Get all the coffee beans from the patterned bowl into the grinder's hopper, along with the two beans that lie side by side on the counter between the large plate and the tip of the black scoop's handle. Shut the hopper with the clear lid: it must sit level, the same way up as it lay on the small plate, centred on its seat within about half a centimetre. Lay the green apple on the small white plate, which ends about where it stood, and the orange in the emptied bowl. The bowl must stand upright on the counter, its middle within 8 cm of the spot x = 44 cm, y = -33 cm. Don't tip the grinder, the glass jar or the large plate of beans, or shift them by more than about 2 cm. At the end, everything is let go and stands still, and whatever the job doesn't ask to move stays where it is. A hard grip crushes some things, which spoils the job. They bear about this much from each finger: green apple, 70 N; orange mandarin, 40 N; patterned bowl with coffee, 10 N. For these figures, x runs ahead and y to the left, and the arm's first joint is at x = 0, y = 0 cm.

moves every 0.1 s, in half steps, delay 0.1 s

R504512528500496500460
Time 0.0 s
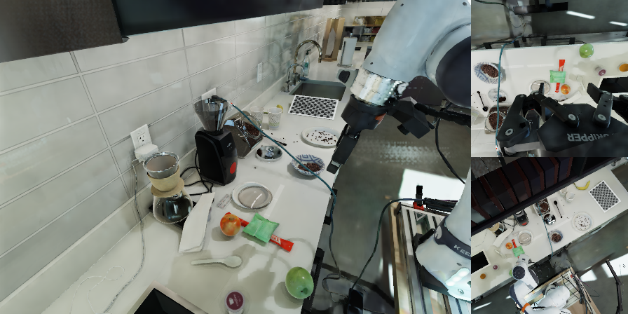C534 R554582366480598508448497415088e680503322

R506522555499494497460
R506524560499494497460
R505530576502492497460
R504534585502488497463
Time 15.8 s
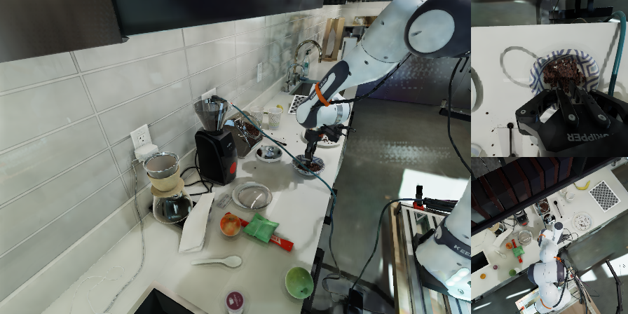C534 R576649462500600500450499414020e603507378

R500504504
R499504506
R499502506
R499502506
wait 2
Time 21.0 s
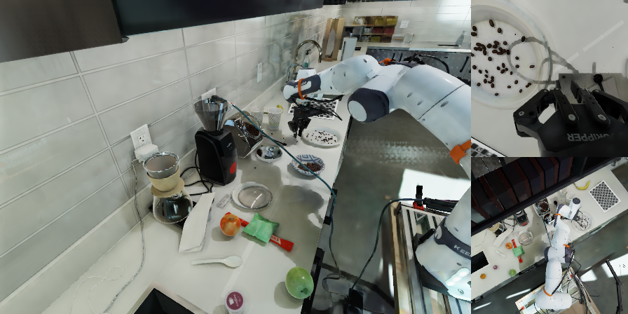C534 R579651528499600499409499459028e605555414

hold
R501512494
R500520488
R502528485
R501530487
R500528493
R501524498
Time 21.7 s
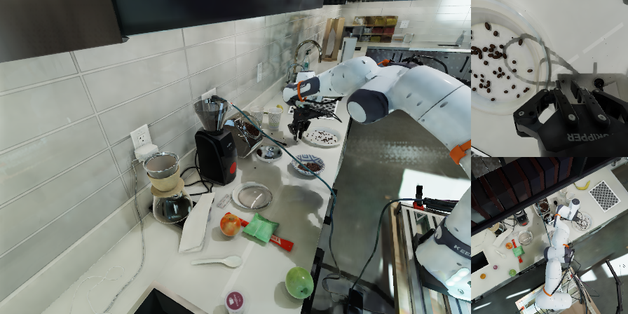C534 R579654526500600497409499459028e604555414

R502522501
R501522503
R501522503
R500516504
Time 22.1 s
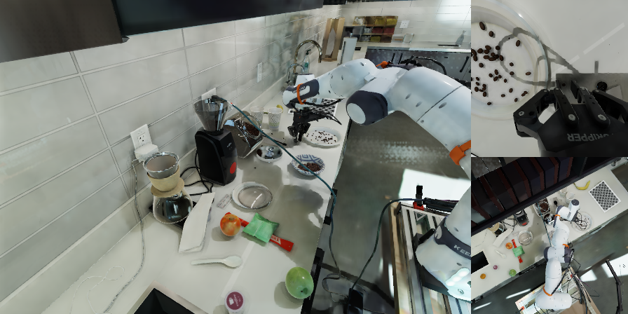C534 R580657525500600497409499458028e604556414

R500510504
R500508504
R500508504
R500508504504500500472
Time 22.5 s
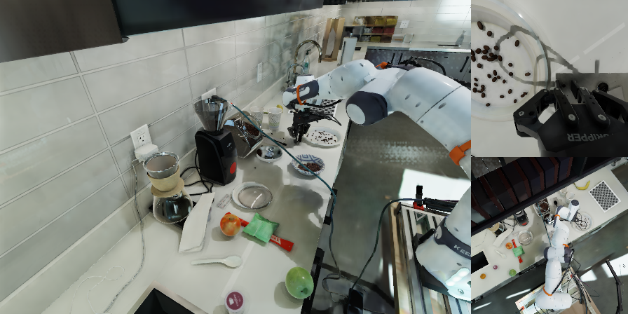C534 R580658525500600497409499458028e604557414

R500508504504500500472
R502508501504500500475
R504510498503500499485
R506510494500500500493
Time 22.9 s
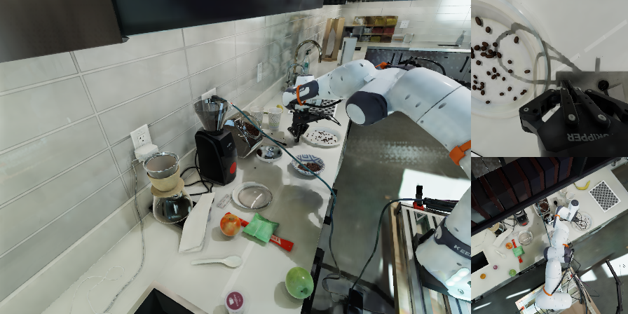C534 R579658526500600500409500458007e604557414

R504508493500500500493
R505508491498500499493
R505508491
R505508491
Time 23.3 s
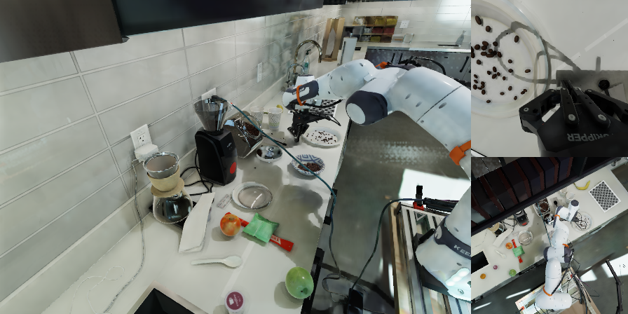C534 R579658527500600500409500459007e604556414

R505508491
R505508491
R505508491
R505508491
R505508491
R505508491
R505508491
R505508491
R505508491
R505508491
R505480484
R503450476498504499493
R503436450498510499493
R500426427498514499493
R499422406498518499493
R501434388497520501493
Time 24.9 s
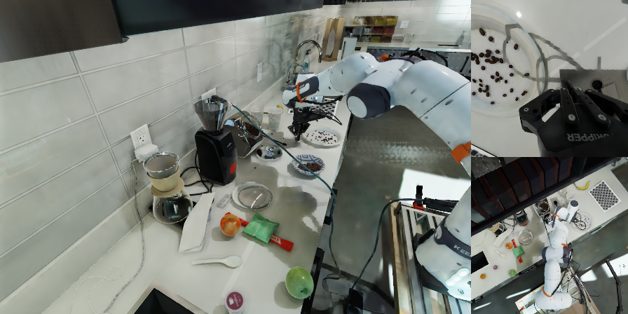C534 R578654523500600501407500462007e601548411

R504448378497520501493
R508458373497520501493
R509466398497516501493
R509468398497516501493
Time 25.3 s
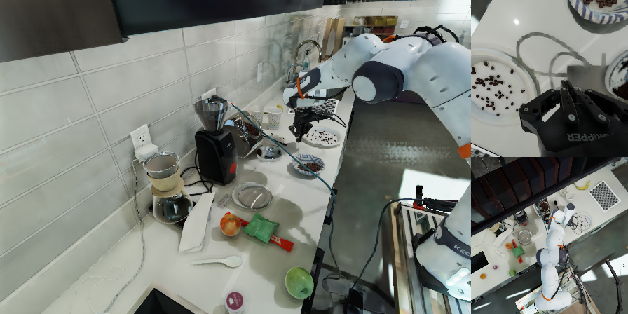C534 R577649509500600501404501471007e597534402

R506466398497518501493
R506464391499520502493
R505466412499514502493
R503464408499514502493
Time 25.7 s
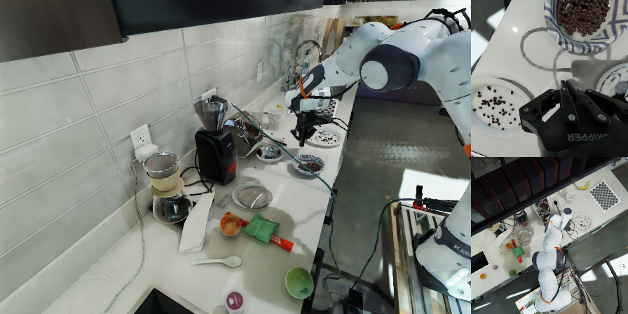C534 R577648496501600500402501479007e596525394

R504464406499516502493
R503464399500518500493
R504466418502514501493
R503472415502514501493
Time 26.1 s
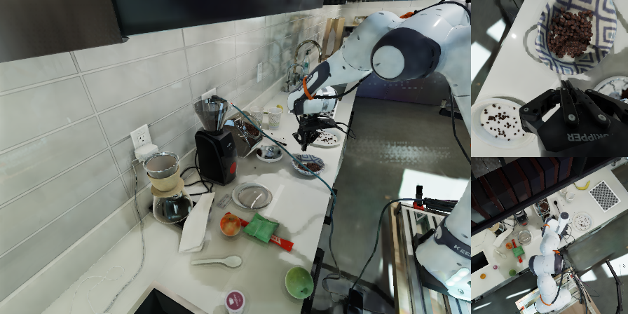C534 R576647484500600499401500487007e597517387

R504480418500514500493
R506484422500512500493
R504486429500510500493
R505484447500508500493
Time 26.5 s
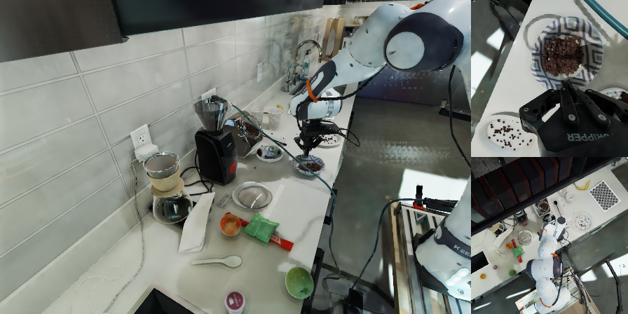C534 R576647473500600499400500494007e597512381

R504486460
R504490470
R504492479
R502494482502502501493
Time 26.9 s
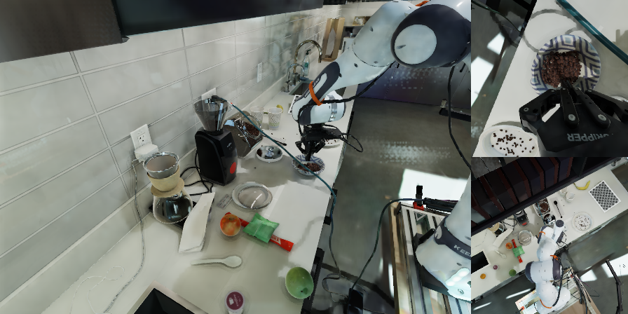C534 R576648467500600499400500497007e598510378

R499494483
R496492483501504503493
R492492483
R490490487
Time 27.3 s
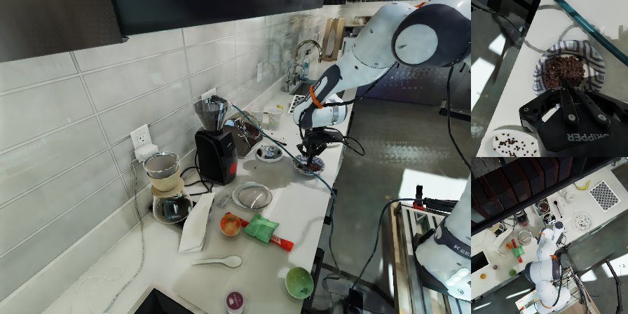C534 R578650465501600500400501497007e598509378

R489488491
R488484493
R489482495500502504514
R488482497500502504513
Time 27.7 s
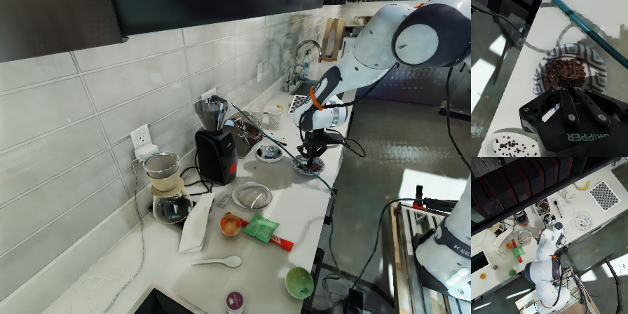C534 R578652463502600500400502498007e598509377

R488480497500502504513
R488480497
R489482498
R493488496
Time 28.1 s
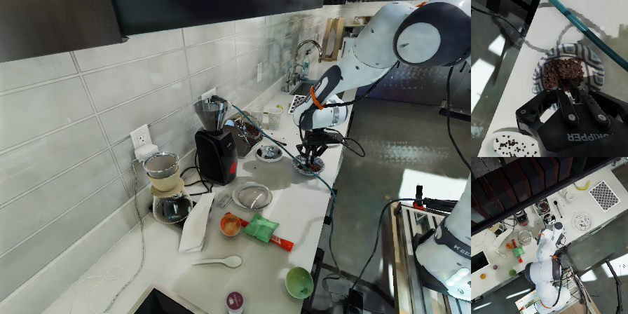C534 R577650464501600500400501498020e598509377

R498494496
R500500496
R502502497
R501504498
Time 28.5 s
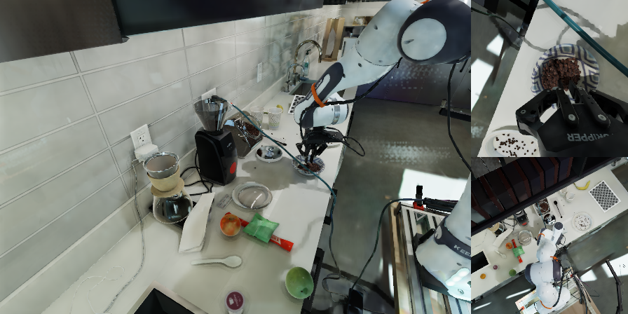C534 R576649463500600500400500499020e599508376

hold
hold
hold
hold
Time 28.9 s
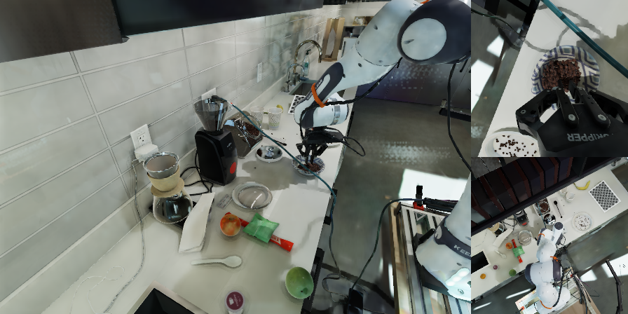C534 R576649463500600500400500499020e599508376

hold
R500500504
R500500504
R500500504
R500500504
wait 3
R503502502
R503504502
R503504502
hold
hold
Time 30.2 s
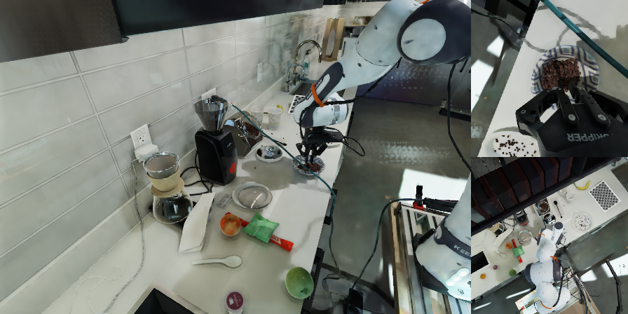C534 R576649463500600499400500499020e599508376

hold
hold
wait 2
R511482502499498513500
R524464503498496527500
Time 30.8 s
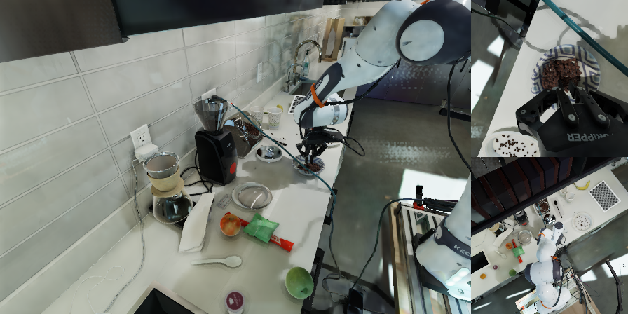C534 R576649463500600499400500499020e600508377

R537452504499492539508
R543442498498492548508
R544448489498490553506
R539456482498488553500
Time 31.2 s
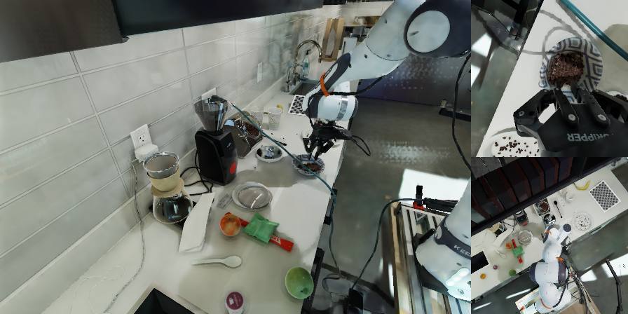C534 R582646467483599498401483499028e606506380

R536470480498488553500
R535480482499488551500
R536486484499488551500
R536490487500490549500
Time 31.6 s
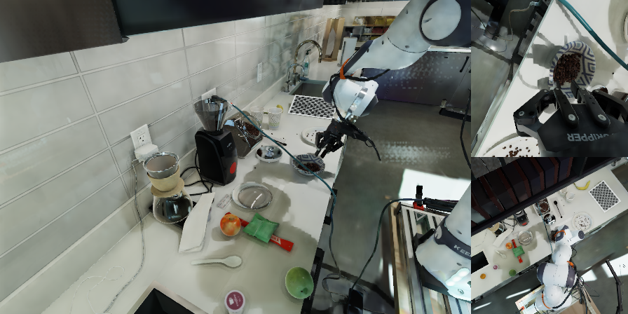C534 R589643466458590495410457496028e617504383

R536494491501490548500
R531500496500492542500
R523504500501492533500
R515512502501494524500
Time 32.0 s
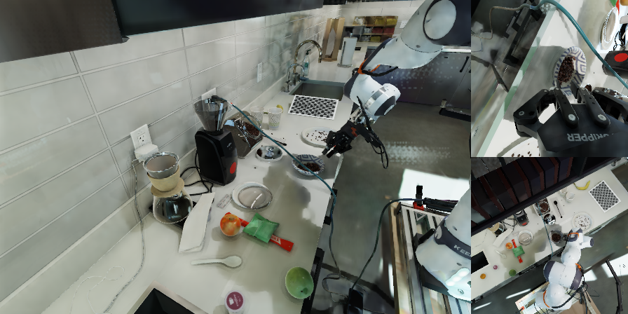C534 R595641465437577492423437494028e624505388

R508516502500494519500
R503520502501494517500
R506520501501494514500
R509520501501496514500
